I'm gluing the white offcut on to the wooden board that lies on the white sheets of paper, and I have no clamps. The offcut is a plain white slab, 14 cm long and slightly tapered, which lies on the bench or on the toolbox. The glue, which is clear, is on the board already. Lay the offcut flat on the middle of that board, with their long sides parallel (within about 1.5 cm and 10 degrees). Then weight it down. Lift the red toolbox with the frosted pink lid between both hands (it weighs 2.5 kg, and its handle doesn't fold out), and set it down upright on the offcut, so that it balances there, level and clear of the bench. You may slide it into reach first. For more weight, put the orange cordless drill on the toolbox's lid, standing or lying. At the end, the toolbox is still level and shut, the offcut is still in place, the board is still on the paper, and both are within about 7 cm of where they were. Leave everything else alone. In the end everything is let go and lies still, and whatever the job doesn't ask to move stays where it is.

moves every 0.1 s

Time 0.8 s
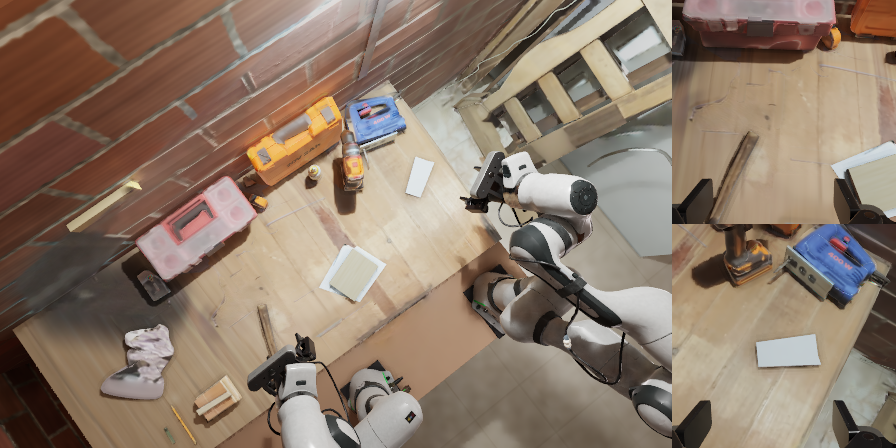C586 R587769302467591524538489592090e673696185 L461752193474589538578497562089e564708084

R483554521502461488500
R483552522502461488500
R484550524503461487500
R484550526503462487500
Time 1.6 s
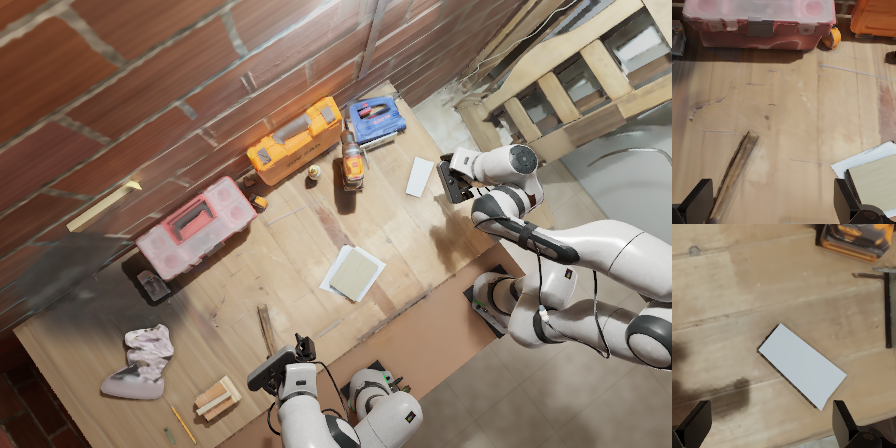C586 R579799310476597504459486590090e657682220 L461752193474589538578497562089e564708084

R485553528504462487500
R484553527503462487500
R484554527503462487500
R485553528503463487500
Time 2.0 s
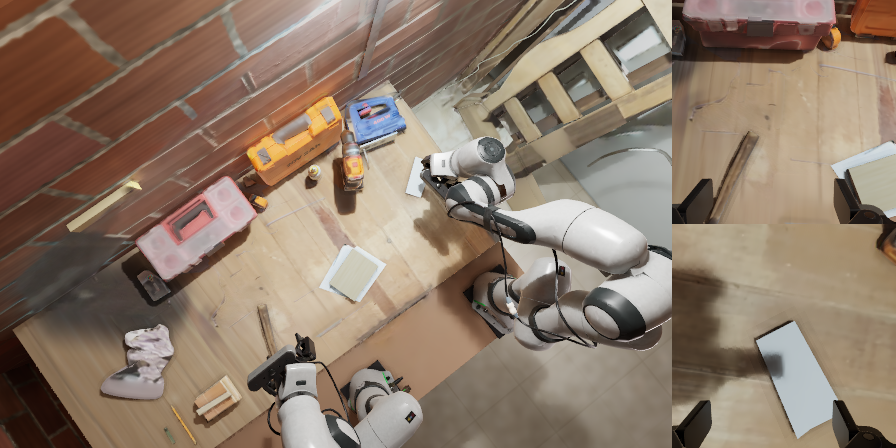C586 R575814314486599499426490567090e637681232 L461752193474589538578497562089e564708084

R485553528504464487500
R488546526504469488500
R489540523503474490500
R491527517502482493500
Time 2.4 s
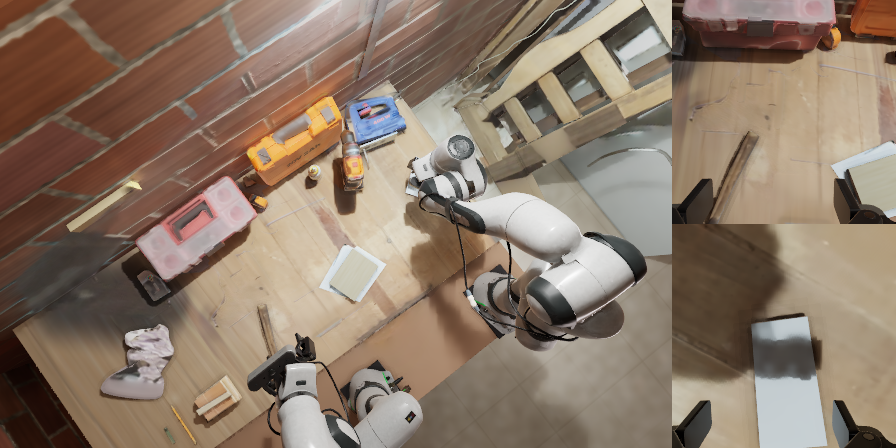C586 R572827319498600499409499541090e614685238 L461752193474589538578497562089e564708084

R493517514502488496500
R496508511501493499500
R497502508501497501500
R498499506
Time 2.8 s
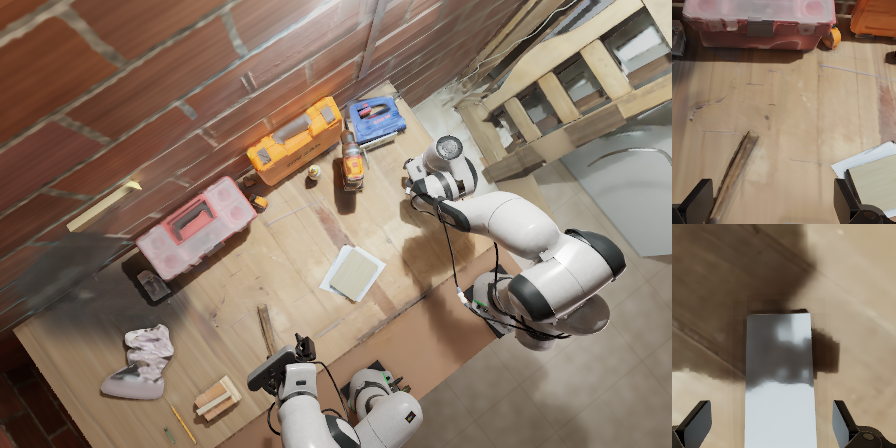C586 R571831321502600500406502534090e607687239 L461752193474589538578497562089e564708084

R498499505
R498499504
R498499504
R498500504
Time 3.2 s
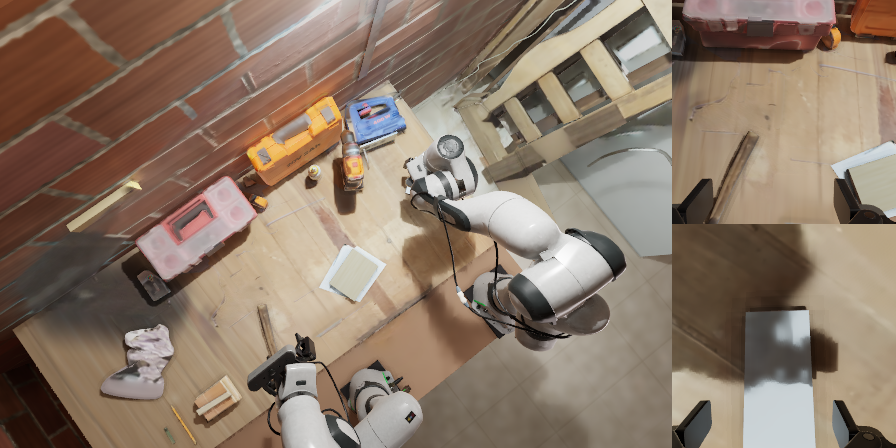C586 R571830322501600500406501534090e608687240 L461752193474589538578497562089e564708084

R498500502
hold
hold
hold
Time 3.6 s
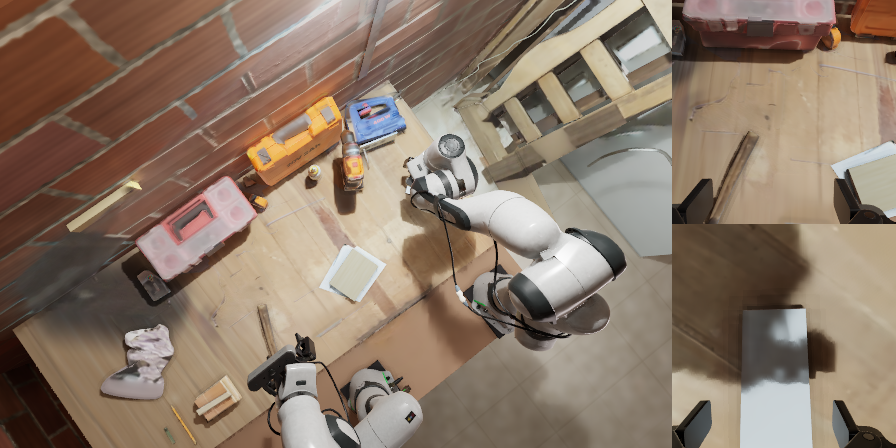C586 R570830322500600500406500533090e608687240 L461752193474589538578497562089e564708084

hold
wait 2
R500509500
R500517499
R500527498
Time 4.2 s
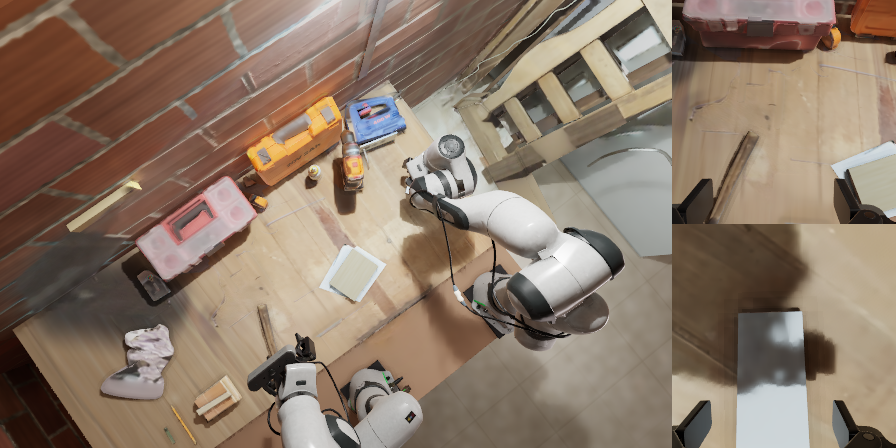C586 R570832322499600500406499534090e606688241 L461752193474589538578497562089e564708084

R502535498
R503535498
R503531499
R502520500
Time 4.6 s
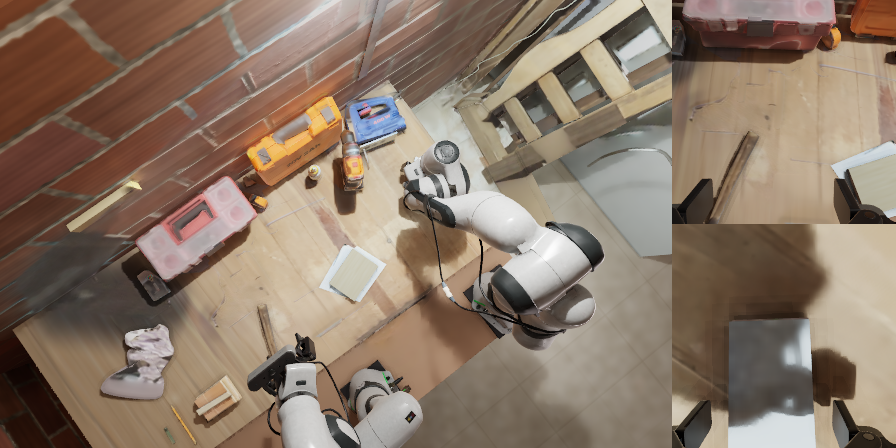C586 R570841321500600500406500534090e600692243 L461752193474589538578497562089e564708084

R501510501
R499502502
R499498502
R499498502
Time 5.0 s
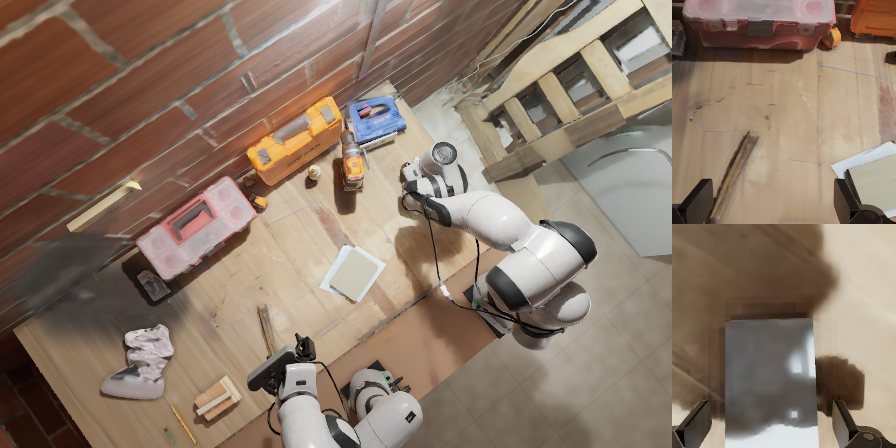C586 R570843321501600500406501534090e599693244 L461752193474589538578497562089e564708084

R499498501
hold
hold
hold
hold
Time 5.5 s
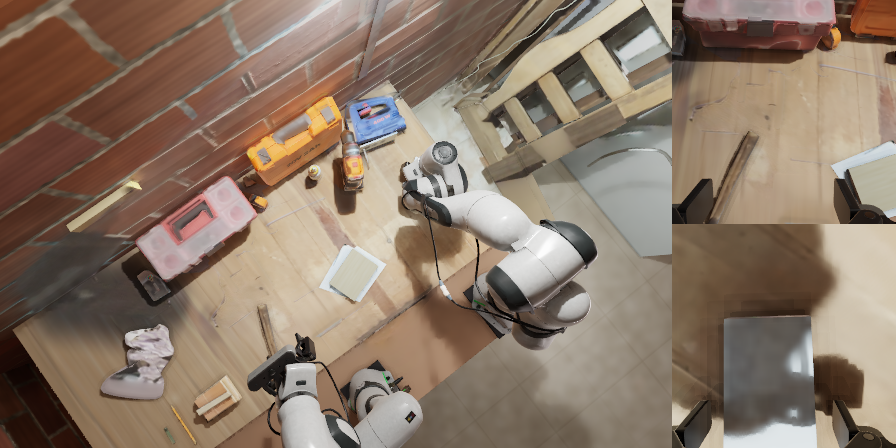C586 R570843321500600500406500534090e599693244 L461752193474589538578497562089e564708084

R500500499499499500460
R500501499499499500460
R500500499499499500460
R500499499499500500460
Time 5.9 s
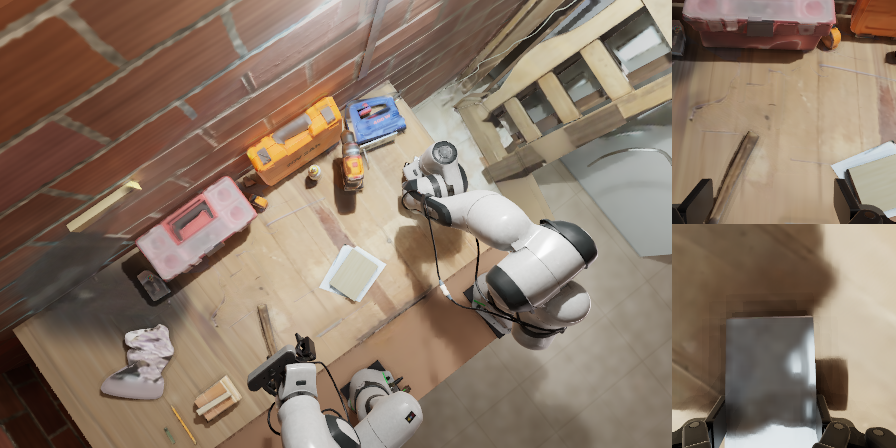C586 R570843321500600500405500533065e599693245 L461752193474589538578497562089e564708084

R500499499499500500460
R500498498500500500460
R500487498500500500460
R500476498
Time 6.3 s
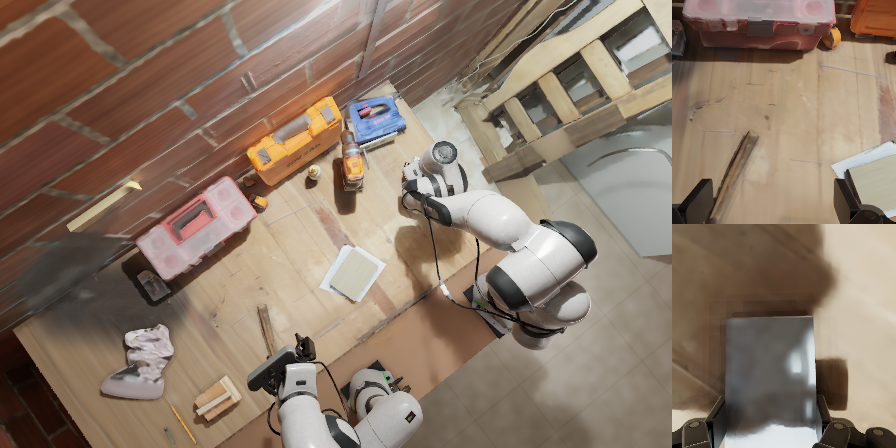C586 R570843321500600500405500533065e599693245 L461752193474589538578497562089e564708084

R500462497
R500450494
R492447481499503500490
R485450469498504501490
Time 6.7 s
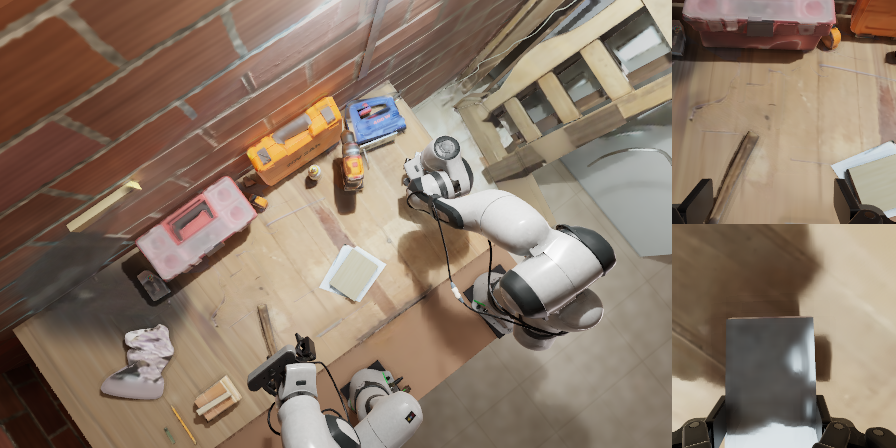C586 R568832323501600501405500532065e605689241 L461752193474589538578497562089e564708084

R472465446498506501490
R464480428498506501490
R459492415499507500490
R456497409499507500490
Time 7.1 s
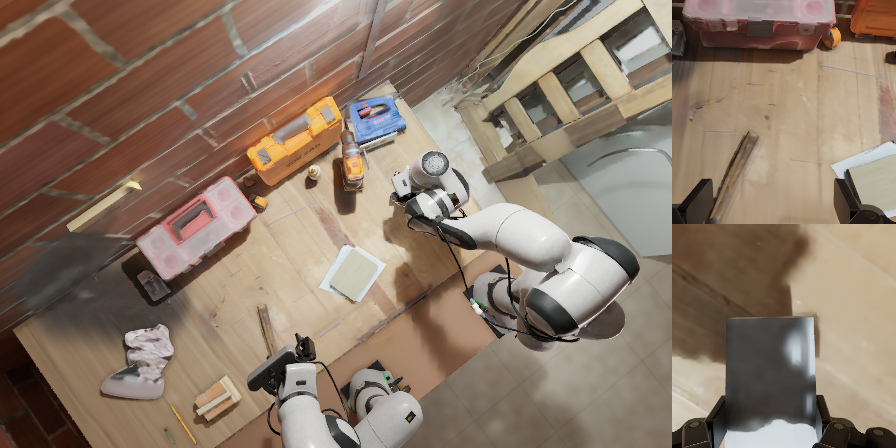C586 R556826306500600500407500537065e613684235 L461752193474589538578497562089e564708084

R454498410500508500490
R454498414501508500490
R454499417502508500490
R455500419502508501490
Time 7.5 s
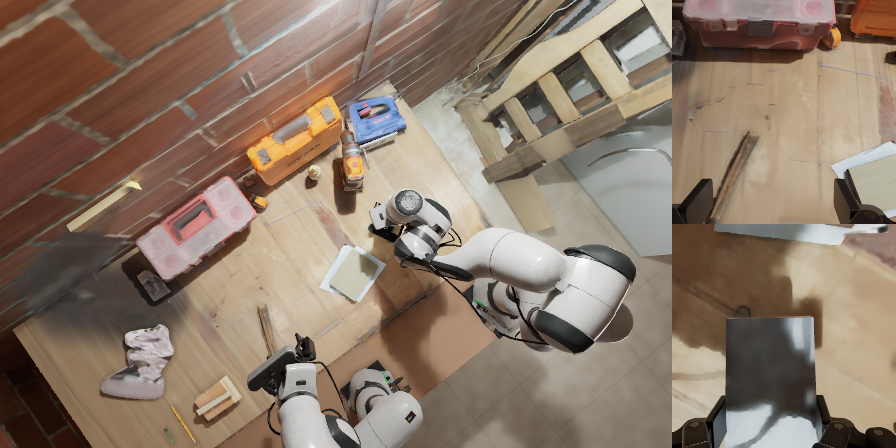C586 R540826280501600498410501543065e614683229 L461752193474589538578497562089e564708084

R456502420502508501490
R456505422502509501490
R456508423502509500490
R453512425502509500490
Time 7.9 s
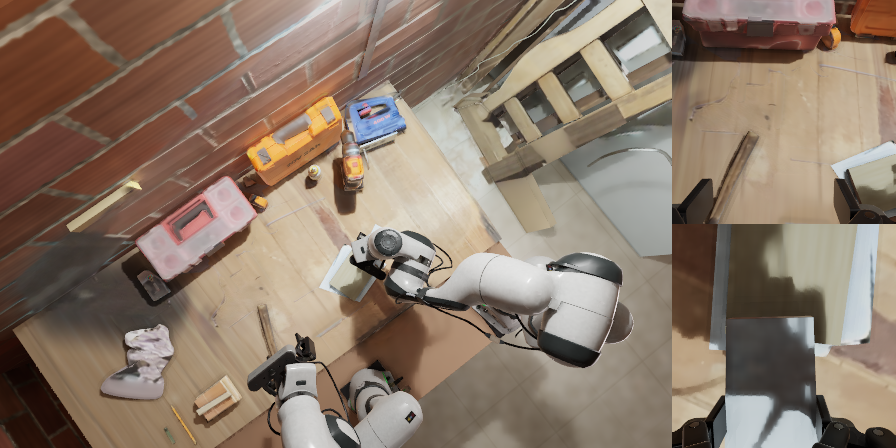C586 R527827255500600499413500549065e611683224 L461752193474589538578497562089e564708084

R454514434501509499490
R455517442501508499490
R464516459502507499490
R472514471502506499490
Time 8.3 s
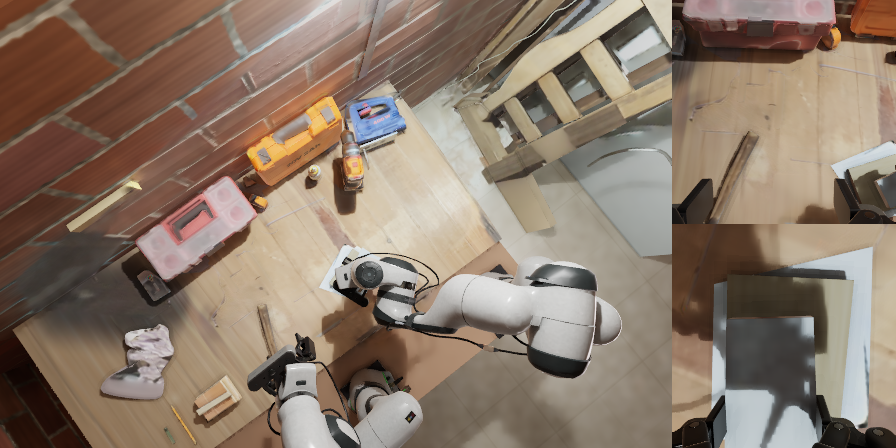C586 R515829236500600499415500553065e604686220 L461752193474589538578497562089e564708084

R483510485502505499490
R490506494501505500490
R495503499501504500490
R498502499501504500490
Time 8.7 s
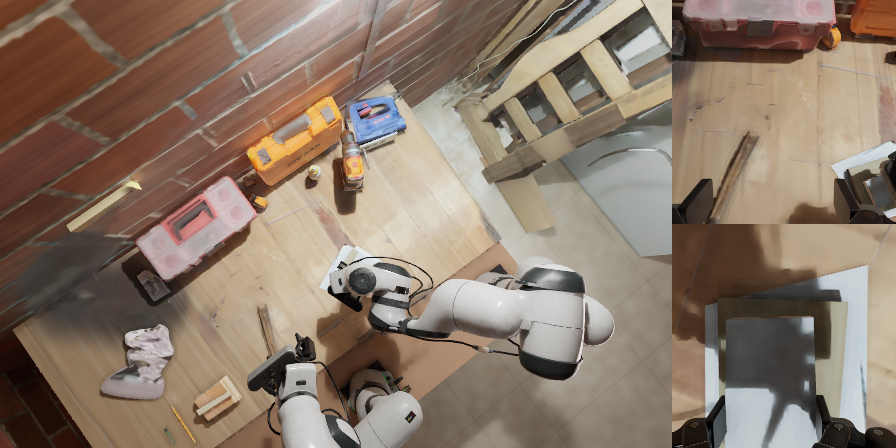C586 R512831234500600499416500554065e600687218 L461752193474589538578497562089e564708084

R498502499501503500490
R498502499501503500490
R498502499
R498502500
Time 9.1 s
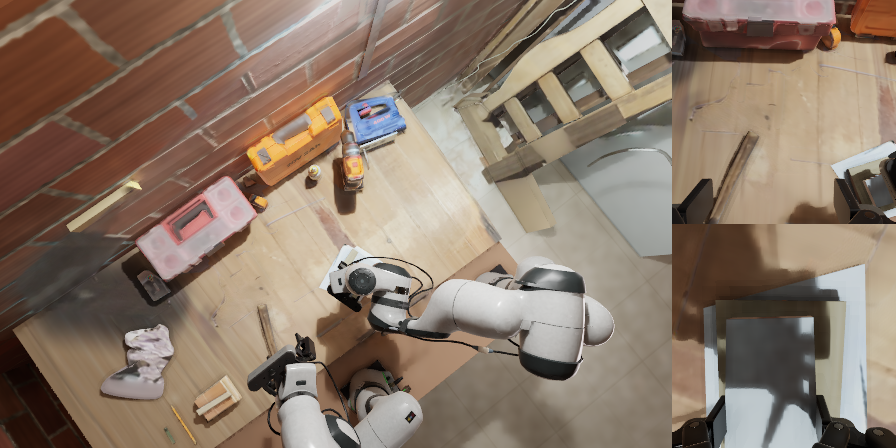C586 R512831234500600499417500556065e600687218 L461752193474589538578497562089e564708084

R499502500
R499502501
R499501502
hold
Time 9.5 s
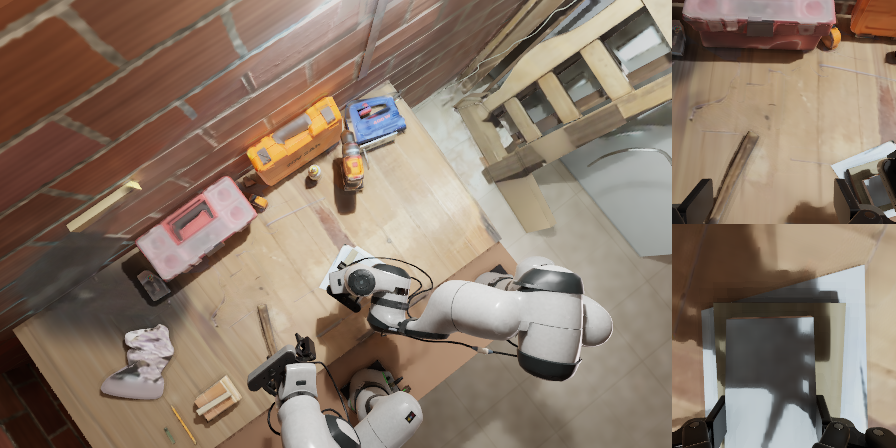C586 R512832233500600500417500556065e600688218 L461752193474589538578497562089e564708084

hold
hold
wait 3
R497505500
R492510499500497500490
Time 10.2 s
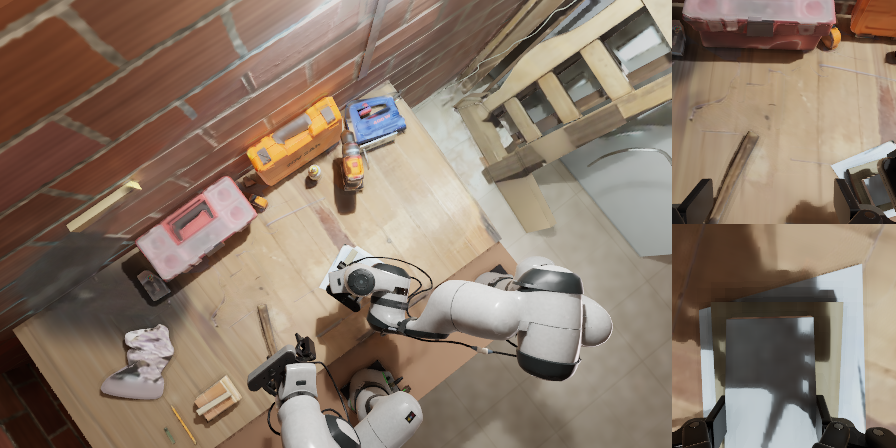C586 R512832234500600500418500557065e599688218 L461752193474589538578497562089e564708084

R492513499
R494516498
R496514498
R498511498
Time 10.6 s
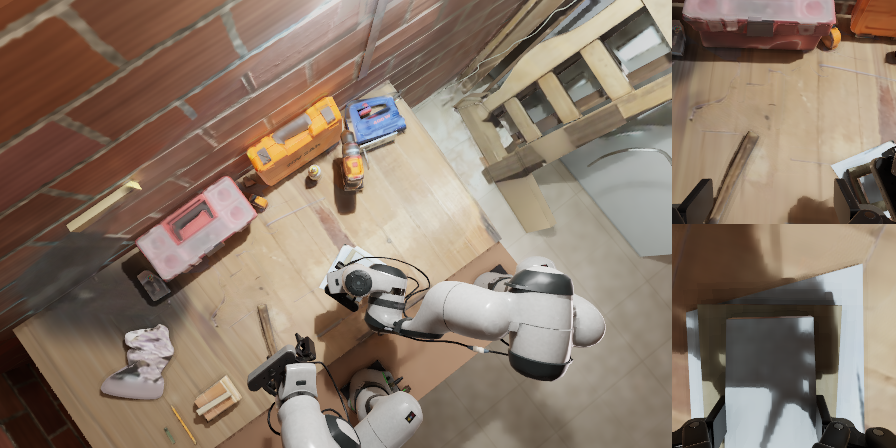C586 R510835234500600501417499556065e596690217 L461752193474589538578497562089e564708084

R498508498
R498506498
R498505497
R499505497
